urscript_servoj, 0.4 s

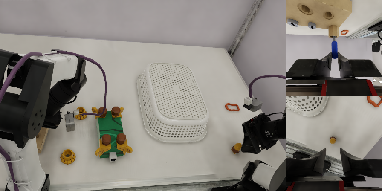R joints -40 51 33 -57 -27 -61, 148 -363 72, 46 20 -87, 42 -91 2, 53. L joints -19 93 60 -78 -35 54, 211 359 118, -10 63 -77, -98 -18 -1, 21. Camera -249 190 731, 66 -24 -71, -15 -97 19
servoj([-0.7055, 0.8975, 0.5772, -0.9904, -0.4746, -1.0686]) # right
rq_move(107) # right
servoj([-0.3349, 1.6247, 1.0508, -1.3678, -0.6032, 0.9361]) # left
rq_move(197) # left

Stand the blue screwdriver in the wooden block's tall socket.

rq_move(106) # right
servoj([-0.3263, 1.6530, 1.0513, -1.3309, -0.5809, 0.9570]) # left
rq_move(255) # left
